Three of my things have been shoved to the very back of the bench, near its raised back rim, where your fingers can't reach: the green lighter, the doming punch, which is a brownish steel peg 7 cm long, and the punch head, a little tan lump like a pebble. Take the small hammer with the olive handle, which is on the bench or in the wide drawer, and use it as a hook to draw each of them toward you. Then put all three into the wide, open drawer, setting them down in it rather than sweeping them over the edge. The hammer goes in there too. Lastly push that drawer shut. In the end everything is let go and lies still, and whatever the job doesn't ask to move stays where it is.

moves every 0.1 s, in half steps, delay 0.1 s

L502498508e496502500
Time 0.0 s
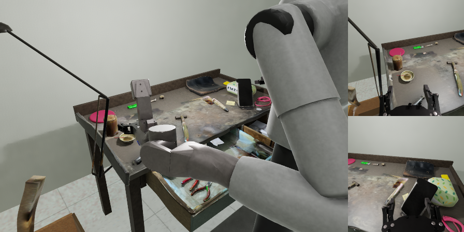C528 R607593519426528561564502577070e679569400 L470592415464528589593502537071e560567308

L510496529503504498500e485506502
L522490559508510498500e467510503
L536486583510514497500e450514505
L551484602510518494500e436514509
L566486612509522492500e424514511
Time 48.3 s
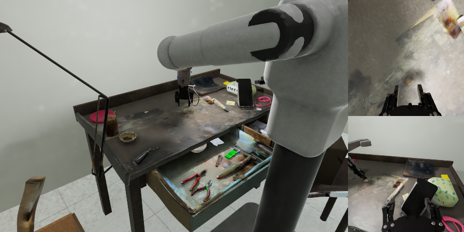C528 R607593519426528561564502577070e679569400 L516624512503594534599501488043e506536413

L507544501
L502540499
L501536497
L501522497
L501510497
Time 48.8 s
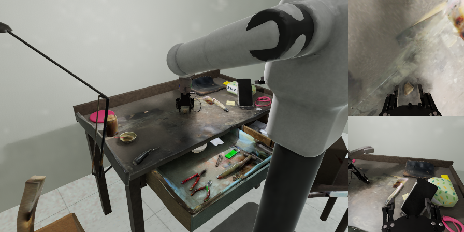C528 R607593519426528561564502577070e679569400 L517633512502594534600500493043e512541415

hold
hold
hold
L502502499500500500460
L500500500500500500460
L500500500500500500470
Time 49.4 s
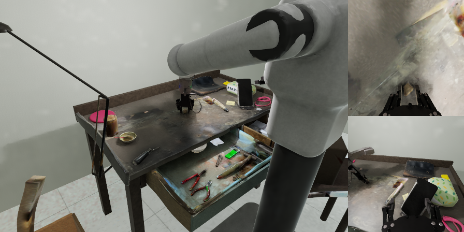C528 R607593519426528561564502577070e679569400 L517633512502594534600500493026e512541415

L500500500500500500478
L500500500500500500478
L500500500500500500478
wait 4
L500472500
L500446500
L505420484
L511412462
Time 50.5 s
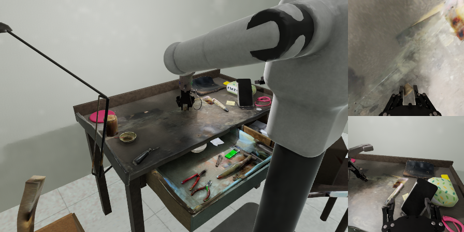C528 R607593519426528561564502577070e679569400 L517627511502594533600501493022e508540412

L526442423
L537474394e423510413
L544500371e430508409
L539504370
L541506369
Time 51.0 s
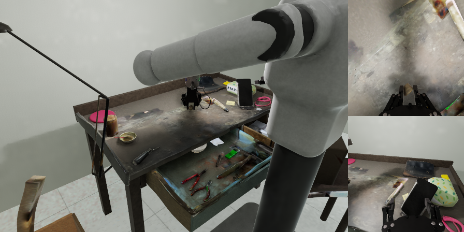C528 R607593519426528561564502577070e679569400 L524618488501594534600501494022e491540394

L542506368
L542506368
L541506366
L541512369
L540516372
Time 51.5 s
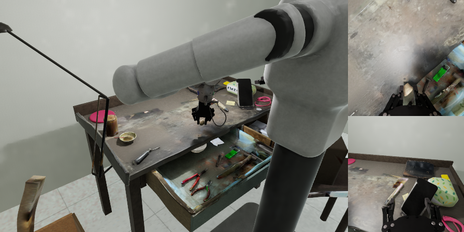C528 R607593519426528561564502577070e679569400 L533619455502594535600501493022e483544373

L530544403
L521570431
L509590463
L502598483
L495598496
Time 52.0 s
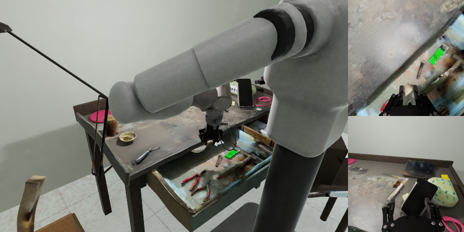C528 R607593519426528561564502577070e679569400 L538634439502594535600500493022e483548362

L496596498
L498576497
L500558496
L499542498
L499536498e512518498
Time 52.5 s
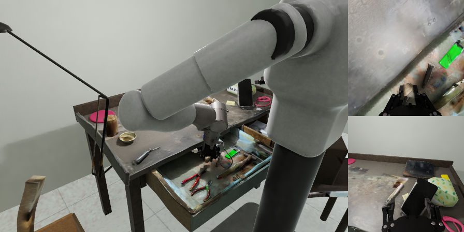C528 R607593519426528561564502577070e679569400 L537652439502594534600500493022e487555364

L500520500e509514495
L502506499
hold
hold
hold
R500510475498500497460 L498500501500500500516
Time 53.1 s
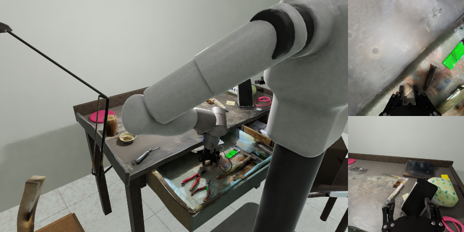C528 R607593519426528561564502577070e679569399 L537656438502594534600500493022e489557364

R499520450497500495460 L500500500500500500516
R498534416493498492460 L498478497500500500513
R500544394489498488462 L495454496
R499550381486498487473e529414429 L491424496
R499550376489498488490e534402439 L490406494
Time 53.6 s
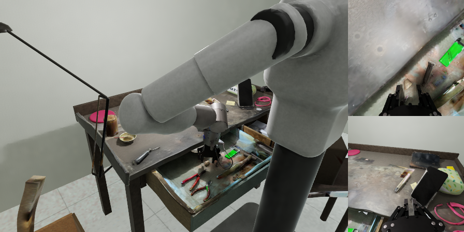C528 R607600502428536559564500577005e679559387 L537650437502594533600500493036e487554362

R498556368488496486500 L488394495
R499554369486498487500 L488390495
R499552372486500487500e523408468 L489400497
R500550374486500487500e533410486 L490412499e489474476
R498552366486496487500 L493438499e493484483
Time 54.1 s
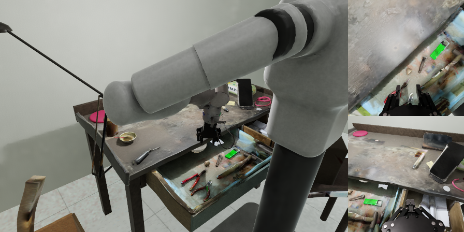C528 R606612471433549555563499578000e684538375 L535626435503594533600500493036e482546356

R499552369486498487500 L496458500
R500552371486498487500e515446498 L497480499
R499550372486498487500e525458511 L497492502
R495554369486496487500
R496558376487498489500
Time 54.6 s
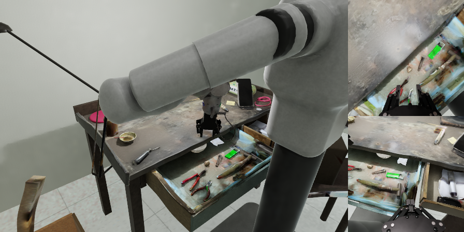C528 R606625440438562549561499579000e687525374 L534618435503594534600500493036e481543354

R498574407491500492500e507528512
R500588436493500495500e516560528
R496594468
R494596490
R495578503e500574532
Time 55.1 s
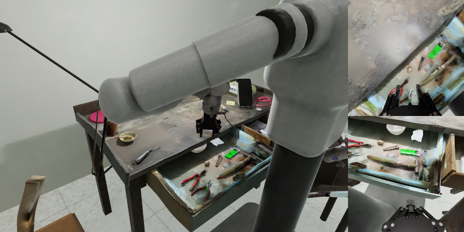C528 R606646422441568544560501580000e687533376 L534618435502594534600500493036e481543354

R497558506e506558535
R494528501
R496508500
hold
hold
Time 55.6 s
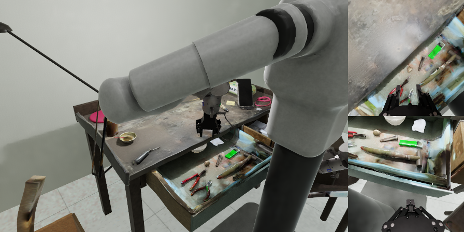C528 R606655422441568544560500580000e686544380 L534618435502594534600500493036e481543354

hold
R490500515500502500500
R481500527503504501500
R472498536504506502500
R473498538e498526517
R465498548e503532526
R457496554
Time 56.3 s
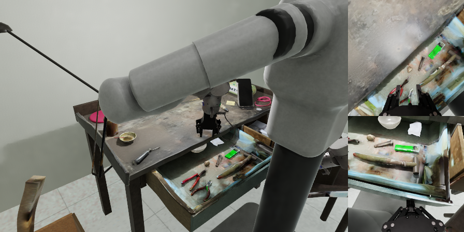C528 R601656429443568546563500578000e685548382 L534618435502594534600500493036e481543354

R445490573
R441488579505502504500
R440486580505502504500
R441486579503502505500e483548535
R442486581503502505500e484550541
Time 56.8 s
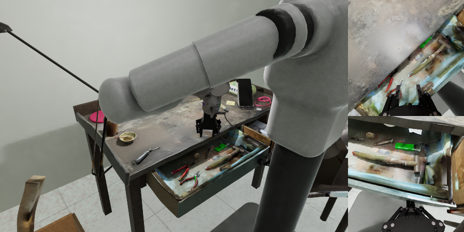C528 R591657442443569545563500578000e681557386 L534618435502594534600500493036e481543354

R442486581505500504500
R442486581506500503500
R442488581505502504500
R445488577
R447488576e470542545
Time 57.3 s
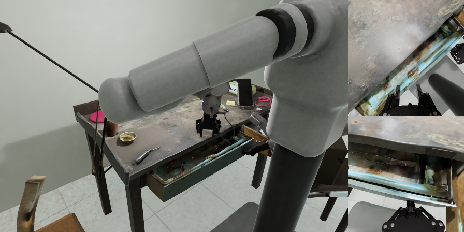C528 R578657459443568545563501578000e675568395 L534618435502594534600500493036e481543354

R458488563e479534544
R465486552
R473490538
R476492534
R478492531
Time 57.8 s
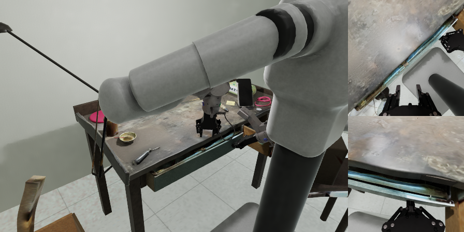C528 R570656470443568546563501578000e670575402 L534618435502594534600500493036e481543354

R480492530
R487492521e497508520
R494492513e502504515
R497492506
R497492506
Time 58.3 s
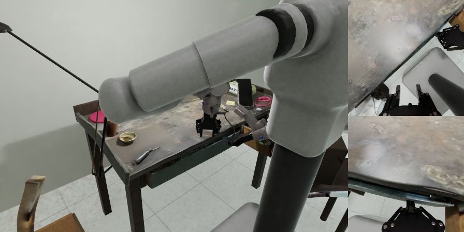C528 R568656473442567546563501577000e669577405 L534618435502594534600500493036e481543354

R497494506
R497494506
R497494506
R497494506
R498494504
R499496503
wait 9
R498498504
R497498506
R497498506
R497498506
R497496506
R497496506
R497496506
R497496506
R497496506
R497496506
R497496506
R497496506
R497496506
R497496506
R497496506
R508488491502500499530
R520480475502500499530
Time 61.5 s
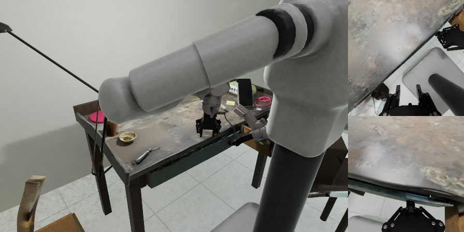C528 R568656473442567547563500577003e669577405 L534618435502594534600500493036e481543354

R532476459500500500523
R542480444497500499506
R541492442
R531498450
R519504469
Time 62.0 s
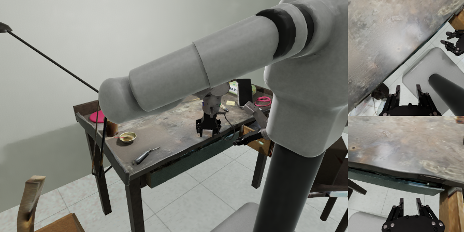C528 R574648466442566548564500577029e676571400 L534618435502594534600500493036e481543354

R511508480
R507508489
R506510490
R506510490
R506510490
R504508491
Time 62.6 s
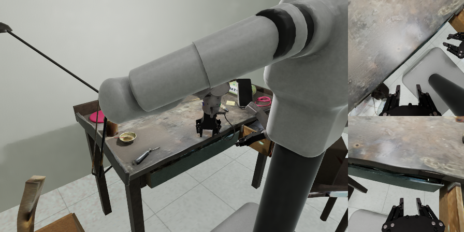C528 R575648464442566548564500577029e678569398 L534618435502594534600500493036e481543354

R503506494
R502504495
hold
hold
hold
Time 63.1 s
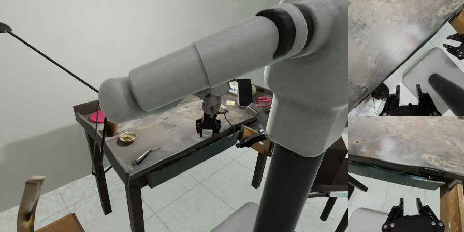C528 R576649463442567547564500577029e678569398 L534618435502594534600500493036e481543354

hold
hold
hold
hold
hold
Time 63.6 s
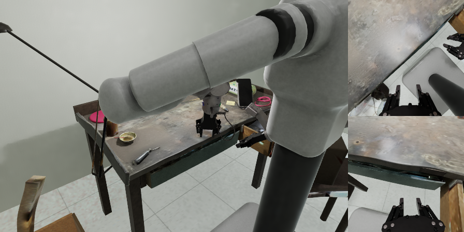C528 R576649462443567547564500577029e678569398 L534618435502594534600500493036e481543354

hold
hold
hold
hold
hold
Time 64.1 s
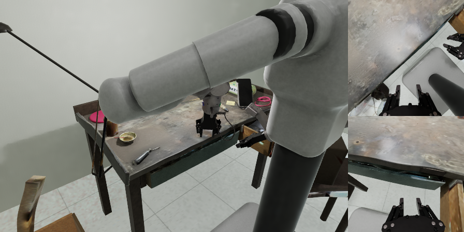C528 R576649462443567547564500577029e678569398 L534618435502594534600500493036e481543354

done
